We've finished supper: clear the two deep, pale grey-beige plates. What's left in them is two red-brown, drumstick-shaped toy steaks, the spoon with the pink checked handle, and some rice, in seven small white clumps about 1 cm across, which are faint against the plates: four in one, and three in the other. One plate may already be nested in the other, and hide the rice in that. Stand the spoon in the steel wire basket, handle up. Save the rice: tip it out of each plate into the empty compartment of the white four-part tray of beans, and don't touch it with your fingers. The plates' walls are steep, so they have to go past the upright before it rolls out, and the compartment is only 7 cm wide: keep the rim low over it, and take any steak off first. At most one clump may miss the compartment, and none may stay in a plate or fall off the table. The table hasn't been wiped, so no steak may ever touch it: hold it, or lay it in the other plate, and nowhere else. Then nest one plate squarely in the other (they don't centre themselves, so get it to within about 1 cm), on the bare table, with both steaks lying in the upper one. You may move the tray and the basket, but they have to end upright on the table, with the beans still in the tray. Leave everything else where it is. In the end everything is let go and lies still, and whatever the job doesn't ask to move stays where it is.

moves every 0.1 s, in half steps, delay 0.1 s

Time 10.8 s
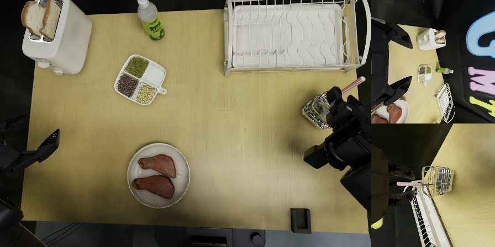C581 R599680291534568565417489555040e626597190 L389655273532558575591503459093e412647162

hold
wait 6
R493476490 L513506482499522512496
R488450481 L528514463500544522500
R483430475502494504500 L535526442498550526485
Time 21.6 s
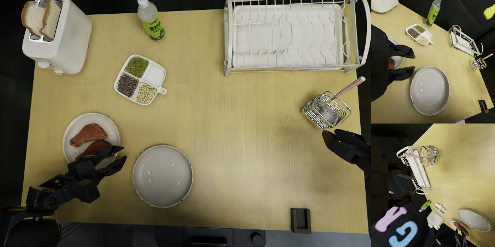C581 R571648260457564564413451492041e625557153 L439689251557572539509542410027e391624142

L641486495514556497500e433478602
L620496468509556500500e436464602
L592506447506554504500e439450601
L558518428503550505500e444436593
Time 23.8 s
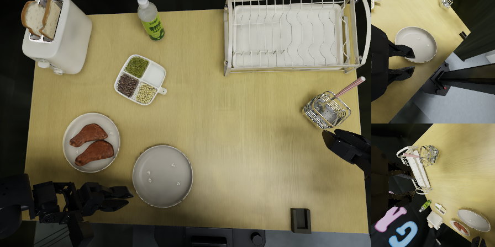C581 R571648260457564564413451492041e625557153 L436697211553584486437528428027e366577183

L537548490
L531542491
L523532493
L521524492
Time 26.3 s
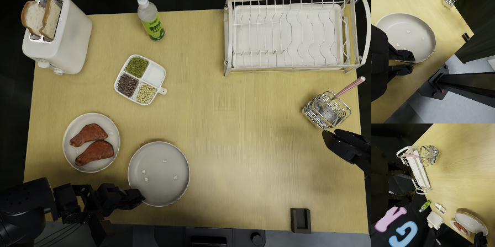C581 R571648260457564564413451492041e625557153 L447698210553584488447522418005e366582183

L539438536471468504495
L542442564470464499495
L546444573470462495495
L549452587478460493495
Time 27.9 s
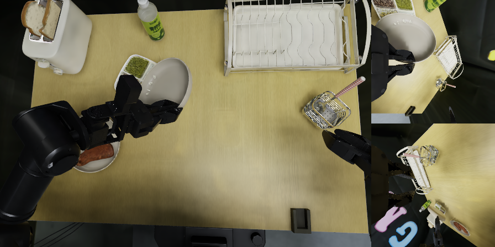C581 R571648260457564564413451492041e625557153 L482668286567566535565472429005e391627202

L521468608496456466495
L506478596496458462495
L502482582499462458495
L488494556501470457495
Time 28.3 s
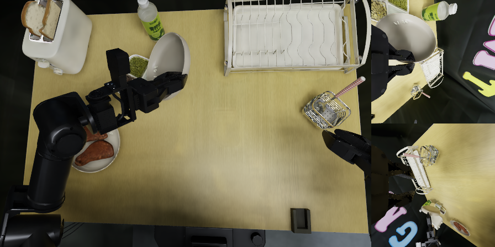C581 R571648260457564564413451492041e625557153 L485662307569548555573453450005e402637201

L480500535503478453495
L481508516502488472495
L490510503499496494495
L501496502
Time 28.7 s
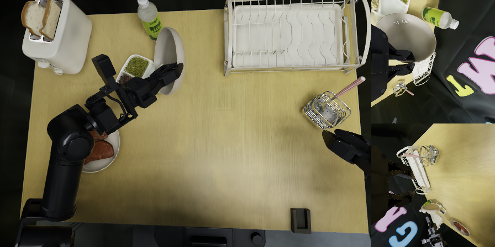C581 R571648260457564564413451492041e625557153 L482663311571534562567439456005e405641195

L501494502
L499494503
L499496503
L501496502
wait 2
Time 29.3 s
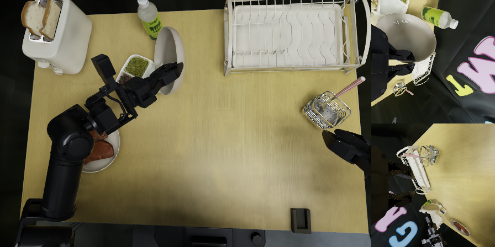C581 R571648260457564564413451492041e625557153 L482662311571533562566440456005e405641194

hold
L476490497503500483495
L453482491503500467495
L429496489502498465495
L430496486502498465495
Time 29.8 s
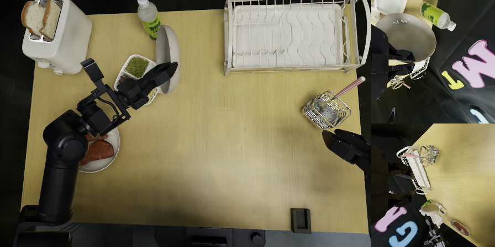C581 R571648260457564564413451492041e625557153 L475658309577516562553429453005e403641190

L436498490502498470495
L444500491502498472495
L448500491502498474495
L449502492502498474495
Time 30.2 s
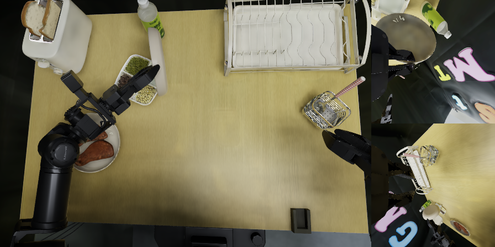C581 R571648260457564564413451492041e625557153 L464655307578497562536421451005e401641186

L450504494502498474495
L450506494502500474495
L452508493502500474495
L451508496502498474495
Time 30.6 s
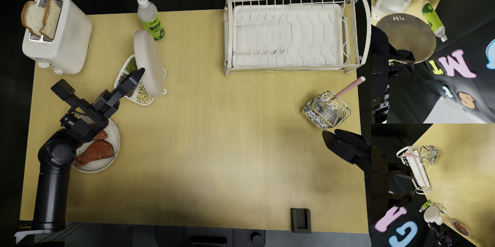C581 R571648260457564564413451492041e625557153 L454655306576480562520417448005e402641186

L453510495502498472495
L453514495502500472495
L454516494502500474495
L455518496502500474495
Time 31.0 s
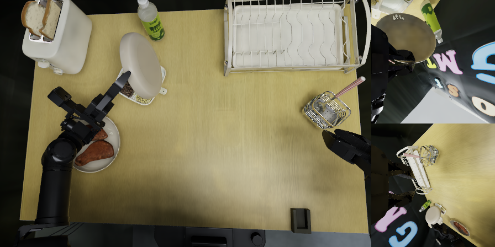C581 R571648260457564564413451492041e625557153 L444656304571464561504416446005e403642190

L477512498501500484495
L496508502
hold
hold
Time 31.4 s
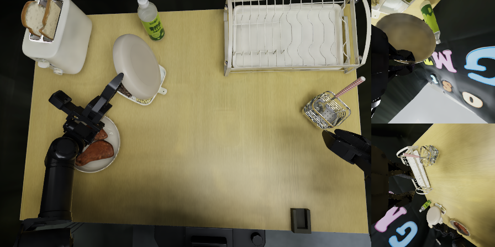C581 R571648260457564564413451492041e625557153 L440658304568459561498416445005e404642192

hold
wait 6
L509482500498500514496
L520462499496500527495
L526448485497506542496
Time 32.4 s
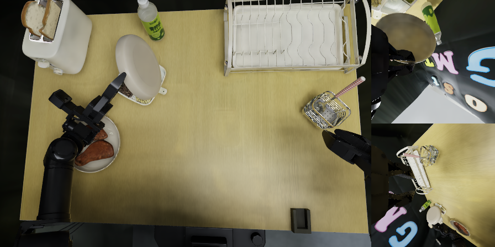C581 R571648260457564564413451492041e625557153 L443655305571467562506415448005e401640189

L533454476495510552496
L541470461497516560496
L547484447499520564496
L550502432500520563496
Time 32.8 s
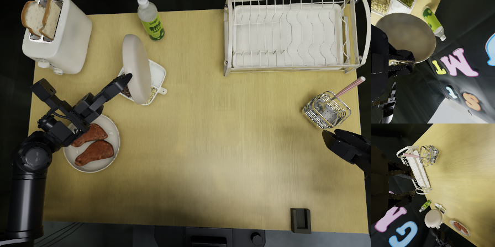C581 R571648260457564564413451492041e625557153 L452650298584502555535421449005e389632181

L552514422501520564496
L553530410503522563496
L550534405507524562496
L546548400507522557496
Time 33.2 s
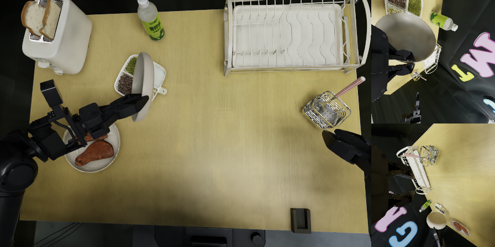C581 R571648260457564564413451492041e625557153 L462656281581539543558444441005e380622178

L544552401508520555496
L539560401508520552496
L538562402509522549496
L532568405511522548496
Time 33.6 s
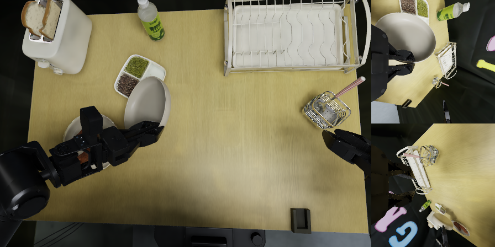C581 R571648260457564564413451492041e625557153 L469668261566566536566472430005e376617177

L531570408513522547496
L527574412514520545496
L527576417516522539496
L523576426515522537496
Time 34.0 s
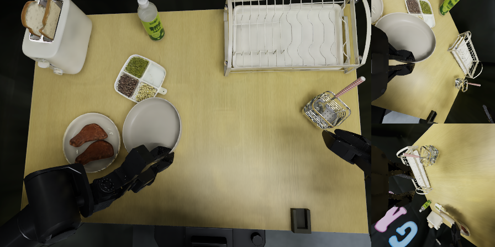C581 R571648260457564564413451492041e625557153 L473684245545581537560503420005e379621180

L517576433514520536496
L513568446511522526496
L506566450508522521496e499496521
L495564469506514512496
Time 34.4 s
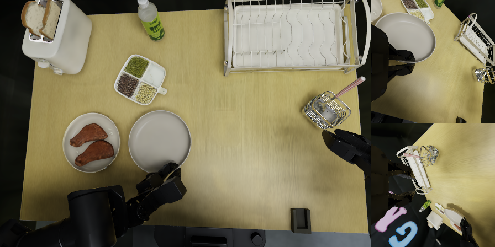C581 R571648260457564564413451492041e625557153 L475699235533586539546522414005e384627182

L494560483500508504496
L490546494
L492530502
L497512504
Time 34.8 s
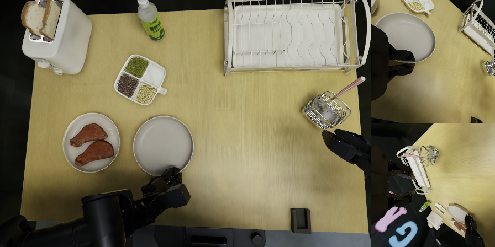C581 R571648260457564564413451492041e625557153 L474708232533586538542522412005e383626184

L497504504
L500500504503500501523
L497498504503500501523
L499498503502500499519
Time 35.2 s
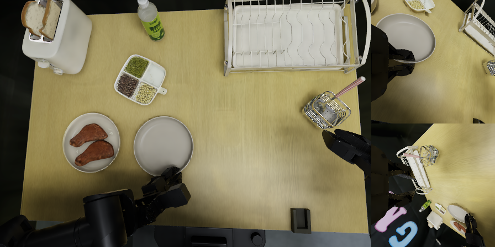C581 R571648260457564564413451492041e625557153 L474709232533586538542523412019e383626184

L497500504502500499508
L496502500
hold
hold
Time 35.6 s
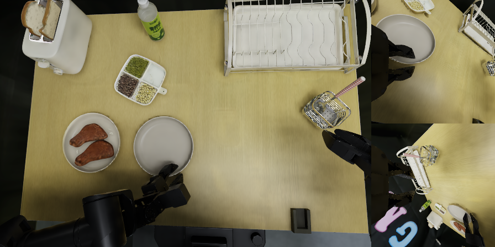C581 R571648260457564564413451492041e625557153 L474708233533586538542523412027e383625184

hold
hold
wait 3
L490472489
L479446477
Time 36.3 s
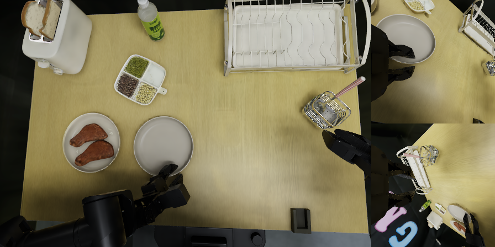C581 R571648260457564564413451492041e625557153 L473707231533586538542523412027e381623183

L461434484497500504500
L446438491493500508500
L414452526490498512508
L388468548487496514508
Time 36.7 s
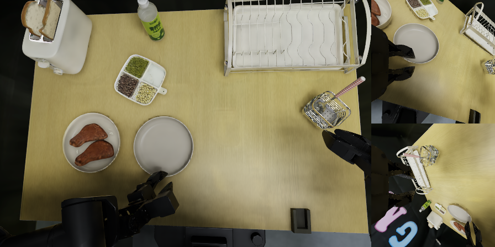C581 R571648260457564564413451492041e625557153 L463696227530590531541517410028e375613184

L368478567489496517512
L367482565489496517509
L368486563490496516511
L370488562489496514508
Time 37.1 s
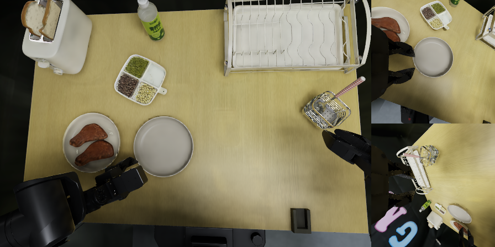C581 R571648260457564564413451492041e625557153 L437693238520596521541512409041e368595186

L373490556487496514510
L377492558489496514507
L382494555488496513508
L389498550488496511506
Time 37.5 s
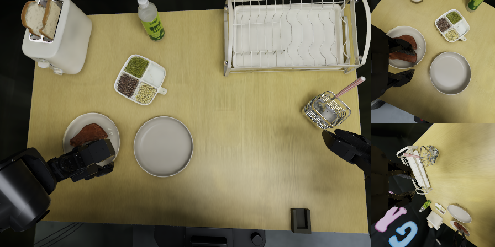C581 R571648260457564564413451492041e625557153 L412692249511599512541506409051e367587186

L390502549488496513500
L396504546488496511500
L402518545488496508500
L400528546491496509500
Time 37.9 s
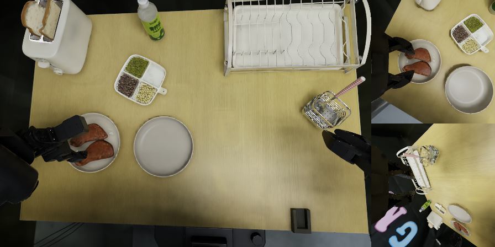C581 R571648260457564564413451492041e625557153 L390693258502600503542502409055e367590187

L445522524493496504500
L486508507
L505500504
L502500504
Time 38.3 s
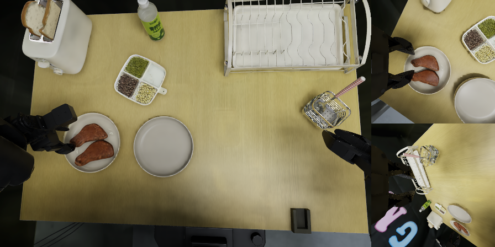C581 R571648260457564564413451492041e625557153 L382695261500600500543500410055e369595189

L504500503
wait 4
L493526495500496500500
L487552488500492500500
L489558483498492501500
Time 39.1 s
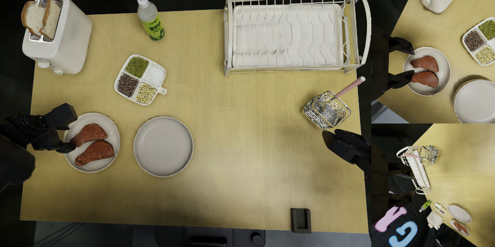C581 R571648260457564564413451492041e625557153 L381700261500600501546501411055e369597189

L494548488
L497536495
L498530496
L499526498
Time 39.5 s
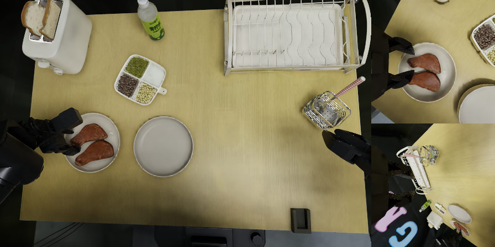C581 R571648260457564564413451492041e625557153 L381708260500600500547500412055e370601190

L499526498
L499518498500498500491
L499512498500498500491
L500506500500500500460
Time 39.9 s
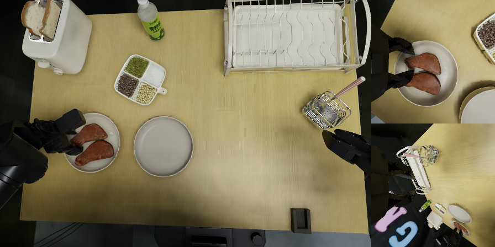C581 R571648260457564564413451492041e625557153 L381711260500600500548500412049e371603190

L500502500500500500460
L500500500500500500461
L501502497500500500468
L501502497500500500468
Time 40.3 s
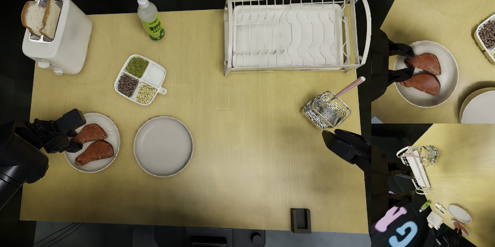C581 R571648260457564564413451492041e625557153 L381711260500600500548500412032e371603190

L499502498500500500468
L499480498
L501458497
L497446504
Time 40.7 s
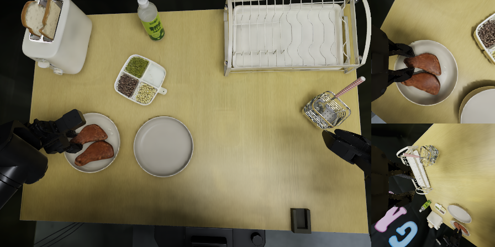C581 R571648260457564564413451492041e625557153 L381708259500600499548499412032e371601190

L496444506
L496464506
L496484506
L498496501
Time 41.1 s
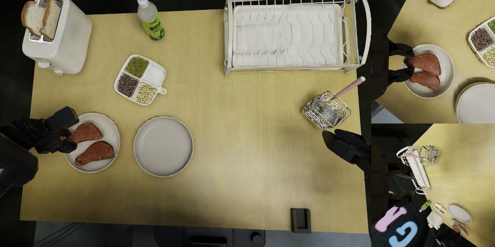C581 R571648260457564564413451492041e625557153 L381702259500600500548500412032e369597189

hold
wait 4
L544480502500518500490
L588462505500534500490
L620468506501542497490
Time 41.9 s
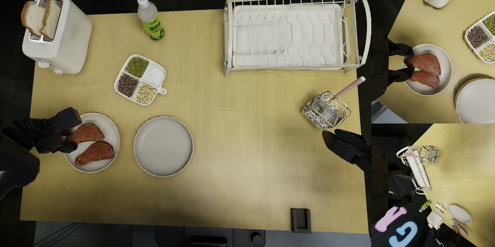C581 R571648260457564564413451492041e625557153 L388697260499600500537501407032e370598190

L625482503501540497490
L631492501498540496490
L632494503498540496490
L632498503499540498490
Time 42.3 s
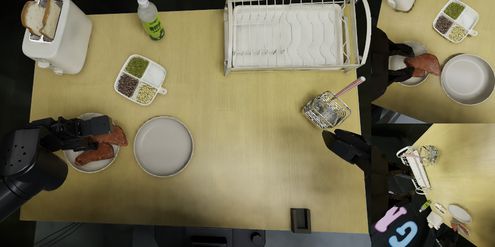C581 R571648260457564564413451492041e625557153 L412694261499600500510500400032e373604195

L632502503499540498490
L633506502499538498490
L630508503499538498490
L626512501499540498490
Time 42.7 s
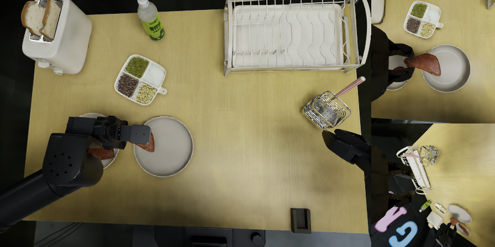C581 R571648260457564564413451492041e625557153 L438694262500600501482500402032e382613205

L620518502499540498490
L595532501497530499490
L570544500498518501490
L533556499500508500490
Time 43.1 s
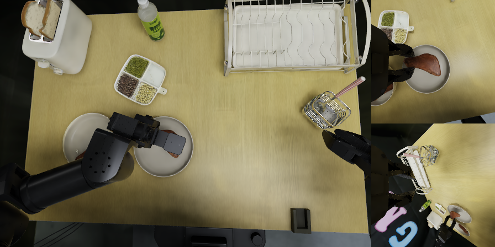C581 R571648260457564564413451492041e625557153 L457700263500600500462500407032e391620213

L513564498
L497552495
L501534493
L503516496
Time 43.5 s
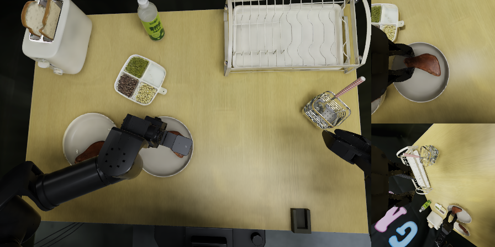C581 R571648260457564564413451492041e625557153 L458709263500600501461501408032e395623213

L503508496
L504502498498502501524
L504502498498502501524
L504500498500500500521
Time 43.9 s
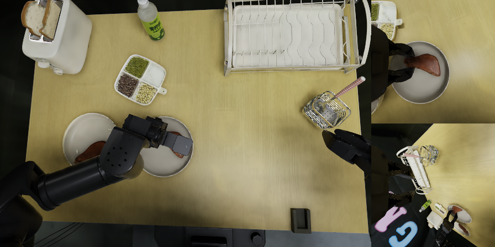C581 R571648260457564564413451492041e625557153 L458710263500600500461500408045e395623213

L504502498500500500509
hold
hold
hold
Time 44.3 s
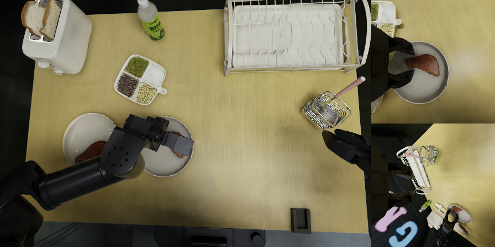C581 R571648260457564564413451492041e625557153 L459710263500600500461500408054e395623214

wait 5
L500470500
L500442500
L481424503500488500500
L463424498497474499500
L424444492495460498507
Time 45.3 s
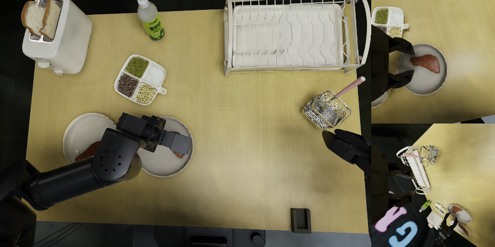C581 R571648260457564564413451492041e625557153 L455698261500600498469498405054e391619213

L393464485493452499507
L373478480491452500510
L376482480491454500507
L372486482492454502509
